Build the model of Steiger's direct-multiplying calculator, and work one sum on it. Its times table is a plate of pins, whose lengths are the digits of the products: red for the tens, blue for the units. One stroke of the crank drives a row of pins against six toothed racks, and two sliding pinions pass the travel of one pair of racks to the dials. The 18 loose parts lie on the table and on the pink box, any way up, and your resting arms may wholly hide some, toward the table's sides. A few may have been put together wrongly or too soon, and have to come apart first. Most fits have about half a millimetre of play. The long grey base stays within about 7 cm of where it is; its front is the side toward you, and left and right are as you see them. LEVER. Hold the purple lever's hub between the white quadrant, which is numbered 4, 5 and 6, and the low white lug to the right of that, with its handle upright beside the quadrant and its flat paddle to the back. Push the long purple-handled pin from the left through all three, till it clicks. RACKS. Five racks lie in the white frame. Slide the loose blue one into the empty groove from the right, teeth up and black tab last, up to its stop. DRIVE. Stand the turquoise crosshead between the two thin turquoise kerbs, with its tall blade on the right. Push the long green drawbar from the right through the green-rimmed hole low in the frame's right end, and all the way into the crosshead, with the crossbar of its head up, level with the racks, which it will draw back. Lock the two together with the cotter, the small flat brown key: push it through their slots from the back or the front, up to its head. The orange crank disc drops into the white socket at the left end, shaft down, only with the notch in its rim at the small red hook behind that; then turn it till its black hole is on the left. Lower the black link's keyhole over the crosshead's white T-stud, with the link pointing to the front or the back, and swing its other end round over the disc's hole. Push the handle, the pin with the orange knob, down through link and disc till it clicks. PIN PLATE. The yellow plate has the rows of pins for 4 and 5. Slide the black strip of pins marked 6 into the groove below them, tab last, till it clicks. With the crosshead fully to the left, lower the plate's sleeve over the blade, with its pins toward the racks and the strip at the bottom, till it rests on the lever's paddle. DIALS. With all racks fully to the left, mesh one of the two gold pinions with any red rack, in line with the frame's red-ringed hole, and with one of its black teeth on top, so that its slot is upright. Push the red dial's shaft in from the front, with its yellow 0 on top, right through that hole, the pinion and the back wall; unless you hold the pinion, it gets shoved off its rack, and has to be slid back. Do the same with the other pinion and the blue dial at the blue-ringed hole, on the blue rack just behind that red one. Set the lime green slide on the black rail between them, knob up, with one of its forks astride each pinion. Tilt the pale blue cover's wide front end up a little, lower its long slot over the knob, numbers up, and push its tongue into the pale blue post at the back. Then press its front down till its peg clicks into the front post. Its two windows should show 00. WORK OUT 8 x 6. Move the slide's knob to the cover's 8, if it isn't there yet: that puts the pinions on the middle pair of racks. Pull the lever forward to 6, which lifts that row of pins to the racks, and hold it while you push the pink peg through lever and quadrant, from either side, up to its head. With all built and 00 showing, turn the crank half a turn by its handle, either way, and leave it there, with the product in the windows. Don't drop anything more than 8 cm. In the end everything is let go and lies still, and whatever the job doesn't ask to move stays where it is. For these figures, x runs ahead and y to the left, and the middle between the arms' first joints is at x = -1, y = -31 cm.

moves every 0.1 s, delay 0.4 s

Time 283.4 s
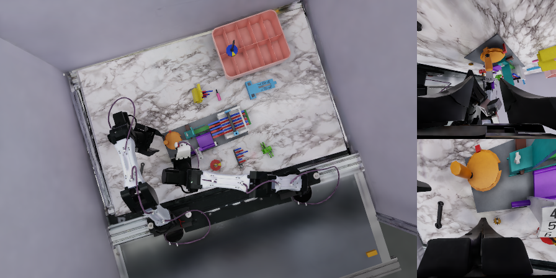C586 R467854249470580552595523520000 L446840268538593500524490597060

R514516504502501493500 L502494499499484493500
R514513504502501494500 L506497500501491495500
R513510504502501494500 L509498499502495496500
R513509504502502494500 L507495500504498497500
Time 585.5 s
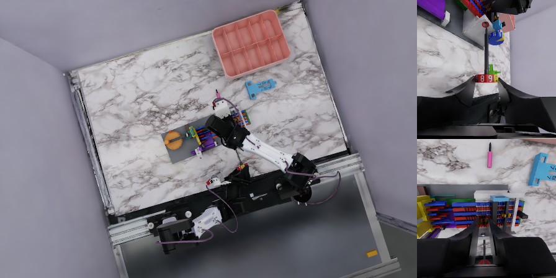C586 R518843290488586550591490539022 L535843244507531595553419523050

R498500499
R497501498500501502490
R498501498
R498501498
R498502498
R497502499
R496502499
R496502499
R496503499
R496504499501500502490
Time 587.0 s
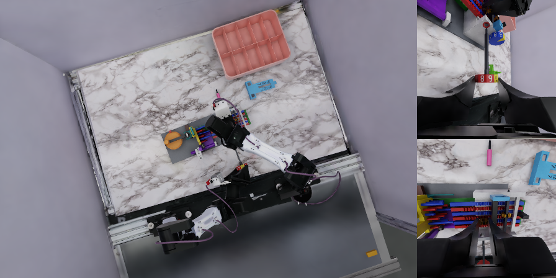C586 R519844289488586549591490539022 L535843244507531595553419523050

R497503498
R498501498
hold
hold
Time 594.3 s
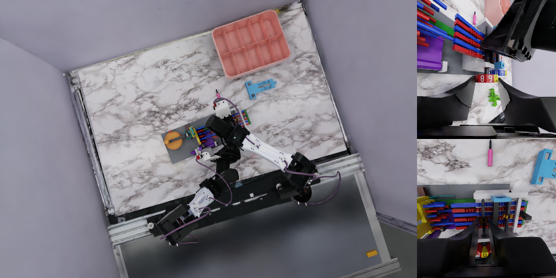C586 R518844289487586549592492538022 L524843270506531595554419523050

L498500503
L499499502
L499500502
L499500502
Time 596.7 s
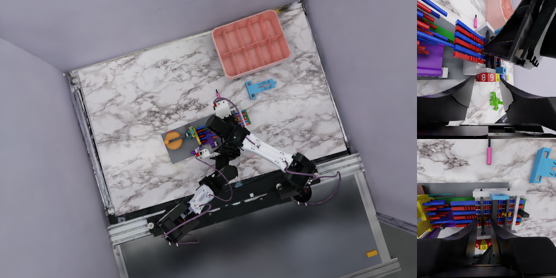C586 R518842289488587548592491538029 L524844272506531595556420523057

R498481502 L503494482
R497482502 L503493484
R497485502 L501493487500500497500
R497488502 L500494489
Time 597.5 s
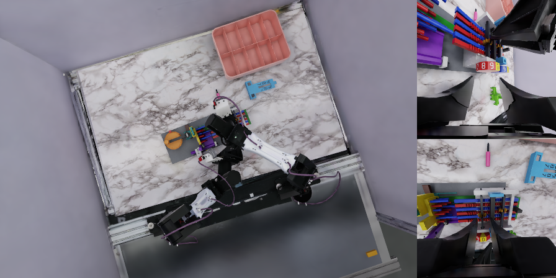C586 R519838289489587548592491538029 L526845268505532595557421523057

R497493502 L501496495
R498497501
L499503499
L500502500
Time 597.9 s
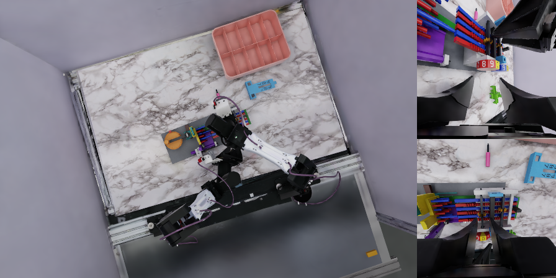C586 R518836289488587548592492538029 L526843266506531595555420523057

hold
hold
hold
hold
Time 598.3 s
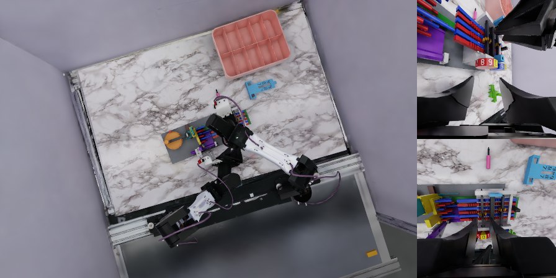C586 R518835289487586549592492538029 L526843265506531595554419523057

hold
hold
hold
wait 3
R510499496497494494500 L499500494498500503500
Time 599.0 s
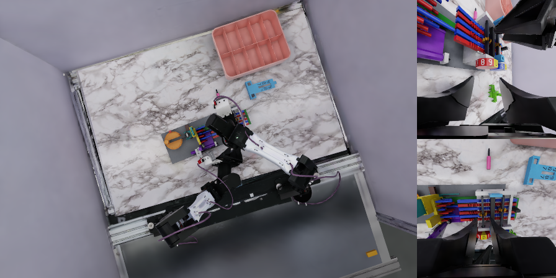C586 R518835289487586549592493538029 L526843265506531595555419523057

R518497493495487490500 L498501488496499506500
R533489488492477484515 L494487487495501511500
R544480485488469481515 L490470490495502514500
R555466481486460480528 L479458510495504516500
R563457480484454481517 L470456525494505519500
R564459476484449483512 L454466534491506523500
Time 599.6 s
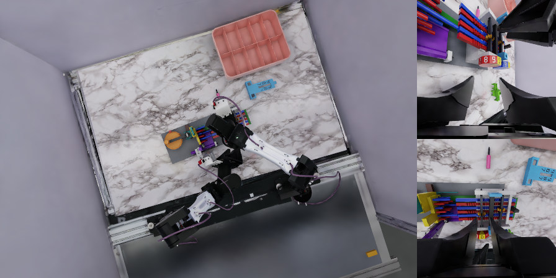C586 R520835288488588547588488546033 L525845262505536593560424526057

R563464472483446485500 L443474535488507527500
R557479470484445488500 L440473526487509526500
R552490470484444491500 L440467520488511523500
R546507469485445495500 L442464514492511518500
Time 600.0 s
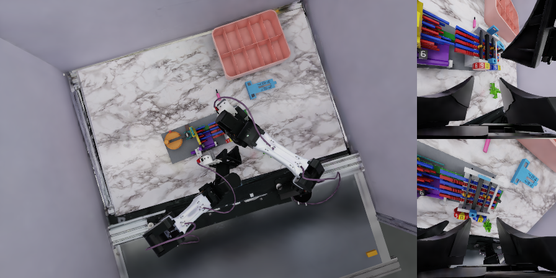C586 R533825286489593536568481571060 L520832266503538593567430526057

R542522467485446496500 L444464511494510516500
R535535466486450498500 L453479509497508512500
R528540467487453501500 L462491510500507509500
R522541468488459504500 L478509507501505505500
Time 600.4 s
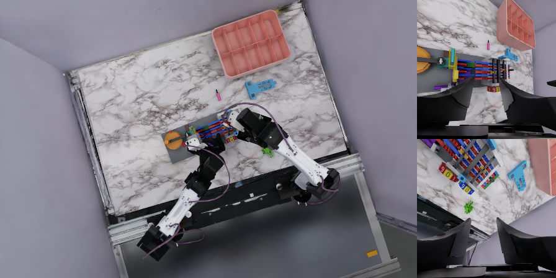C586 R550816282484596523526482595060 L499823277494547588580449533057

R516539470489463507500 L489521505502504502500
R510535473491470508500 L498526501502503500500
R507533475492475508500 L500524502503502499500
R502530479492482507500 L501516503503502499500
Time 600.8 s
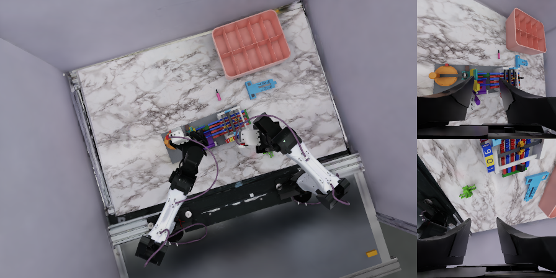C586 R564826273483599503478493597060 L481818280490550586586461533057

R498528482493488506500 L501513503502502499500
R496524484492493504500 L502507504502502499500
R497520485492497502500 L502503505503502499500
R497513487492499502500 L502500506503502499500
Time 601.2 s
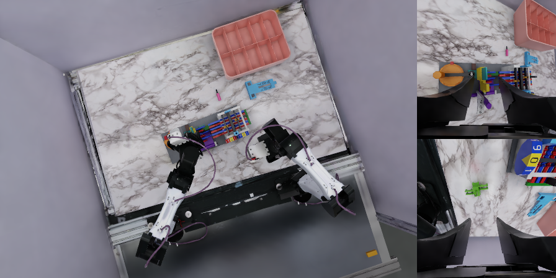C586 R569834267480598496457495590060 L480827278490552585587463533057

R498510487492499502500 L502500505502502499500
R498508487492499502500 L502500505
R499508486492499501500 L502500505
R499507486492499501500 L501500505
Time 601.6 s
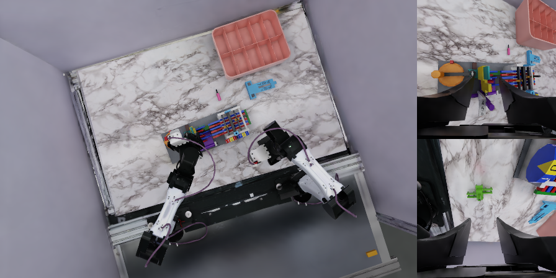C586 R569840266479598494452495587060 L480830277490552585587463533057

R499507486492499501500 L500500503
R499506487492499501500 L499499502
R499504491494499501500
R500503494496500500500
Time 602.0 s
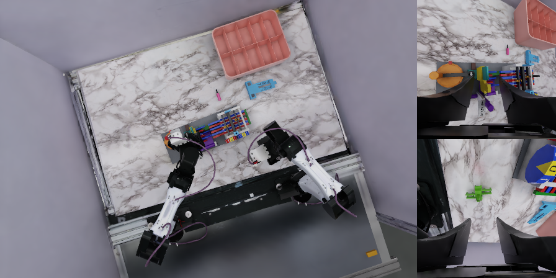C586 R569840266478597494452495587060 L481830278492551586587462531057

R502503495497500499500
R503502496
R503501498
R502500499
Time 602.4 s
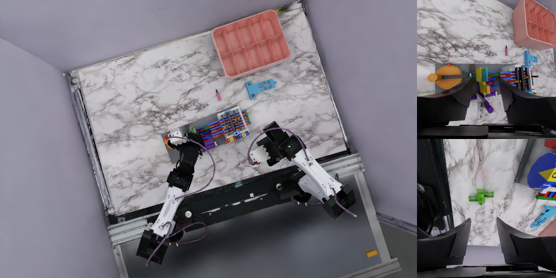C586 R568841264476597490451497587060 L481830279492550586587461530057

hold
hold
hold
hold
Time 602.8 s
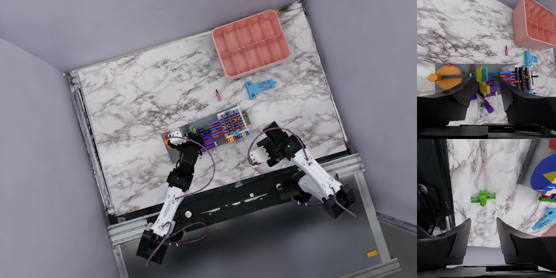C586 R568842263476596488451499587060 L481830279493550586587461530057

R497503503501500500484
R495507504502501501484
R492515503503501501476
R490521503503501502487
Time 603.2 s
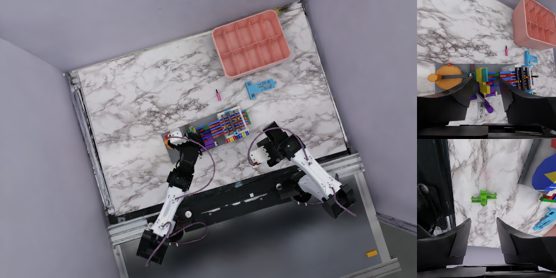C586 R569842263477596487451500587060 L481830279493550586587461530057

R488523503504501502491
R488523504504501502500
R489520504504501502500
R490518504504501502500
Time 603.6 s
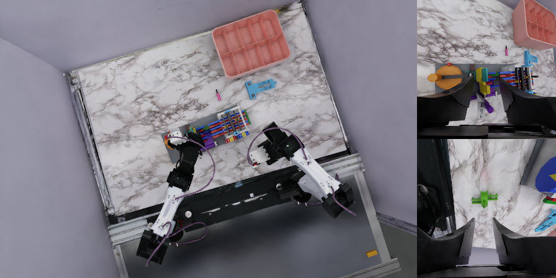C586 R568845262478596486451501587037 L481830279493550586587461530057

R492513504503502502500
R494510503503501501500
R495506504503501501500
R495503505
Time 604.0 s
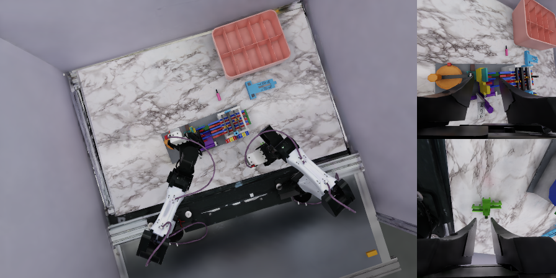C586 R567852260478596485450502586033 L481830279493550586587461530057

R495501505503501501500
R496501505
R496500505
R496500505
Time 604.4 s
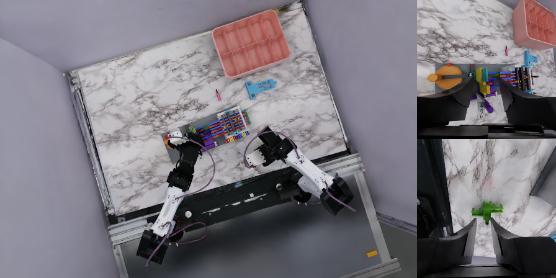C586 R567855259478596485450502586033 L481830279493550586587461530057

R497500504
R498500504
R500500503
R501500502
